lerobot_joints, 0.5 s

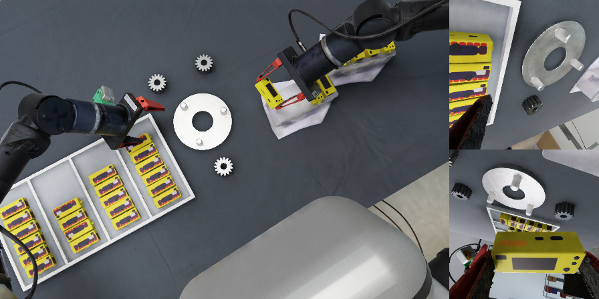R joints 22 113 -59 11 -38 122, 377 -208 154, 12 71 -69, -97 -6 -23, 60. L joints -27 160 -103 -18 62 -58, 465 33 109, -21 -53 -82, 23 -84 49, 86. Camera 217 8 919, 15 -10 -98, -55 -84 0
{"right_j1.pos": 22.0, "right_j2.pos": 112.6, "right_j3.pos": -58.9, "right_j4.pos": 11.2, "right_j5.pos": -38.3, "right_j6.pos": 121.5, "right_grip.pos": 69, "left_j1.pos": -27.3, "left_j2.pos": 159.9, "left_j3.pos": -102.7, "left_j4.pos": -18.4, "left_j5.pos": 62.4, "left_j6.pos": -58.1, "left_grip.pos": 99}

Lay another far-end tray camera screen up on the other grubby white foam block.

{"right_j1.pos": 23.9, "right_j2.pos": 112.2, "right_j3.pos": -55.8, "right_j4.pos": 0.4, "right_j5.pos": -47.2, "right_j6.pos": 137.3, "right_grip.pos": 54, "left_j1.pos": -27.8, "left_j2.pos": 162.0, "left_j3.pos": -101.7, "left_j4.pos": -7.1, "left_j5.pos": 68.1, "left_j6.pos": -61.4, "left_grip.pos": 100}
